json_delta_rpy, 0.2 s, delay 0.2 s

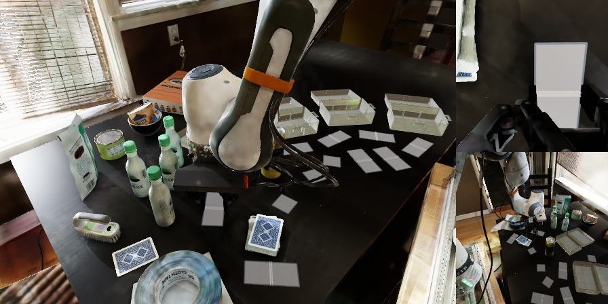R 521 142 21, 1 0 -100, 84 55 1, 51. Camera 195 495 546, 49 -63 -60, -80 -60 -3

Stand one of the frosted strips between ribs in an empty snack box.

{"arm": {"position": {"x": -2.8, "y": -13.5, "z": 36.3}, "rotation": {"roll": 0.2, "pitch": 0.1, "yaw": 7.4}, "grip": 0.12}}
